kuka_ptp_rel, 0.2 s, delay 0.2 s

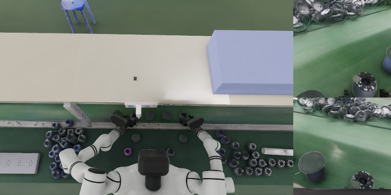R joints -4 112 -95 -80 -125 -38 134, 393 -248 35, 65 28 -71, 39 -92 -1, 65. L joints -17 -92 148 85 9 -21 -67, 385 138 35, 61 -35 -71, -50 -87 -1, 64. Camera 34 37 1360, 36 -1 -93, 1 -100 1

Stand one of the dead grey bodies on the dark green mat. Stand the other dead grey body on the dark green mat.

R: PTP_REL {A1 1.37, A2 -1.46, A3 -2.83, A4 1.27, A5 0.33, A6 2.20, A7 2.81}
R: GRIP(32.0)
L: PTP_REL {A1 -0.80, A2 -0.90, A3 0.01, A4 -1.30, A5 -0.11, A6 -0.18, A7 0.01}
L: GRIP(31.6)
